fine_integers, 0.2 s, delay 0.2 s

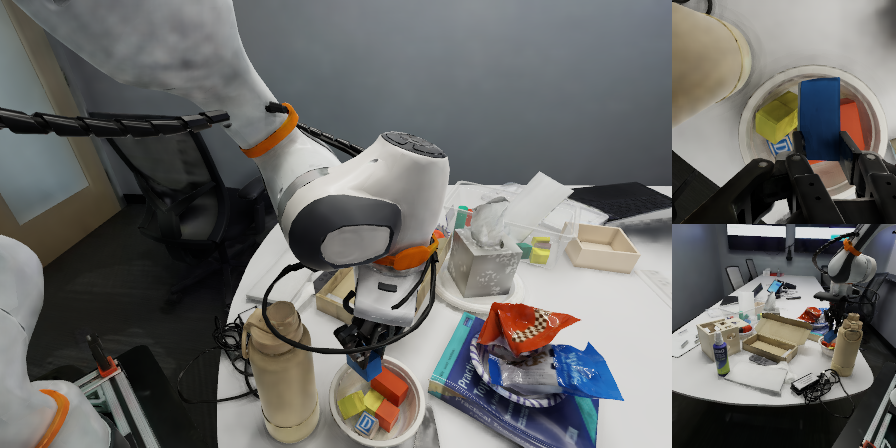R 371 -133 137, -6 8 -99, 98 -19 -8, 29. Camera 113 -340 587, 58 62 -53, 72 -70 -3
37124,-13262,13695,-23483,-19286,-100,2871

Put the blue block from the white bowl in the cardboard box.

42201,-9285,14662,-21786,-20428,-692,0
